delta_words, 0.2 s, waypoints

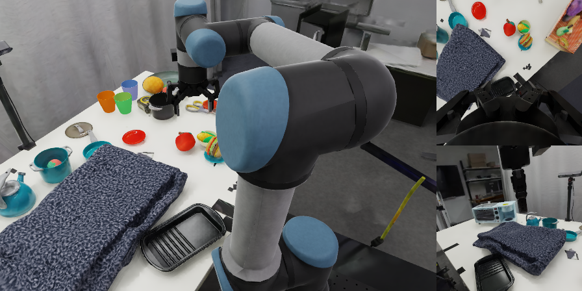R -70 550 819, -2 100 2, 97 1 24, 85. Camera 892, 0 64 77, 100 0 0

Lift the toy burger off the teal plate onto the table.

R right 70 down 38 away 120 tipaway 1 cw 2
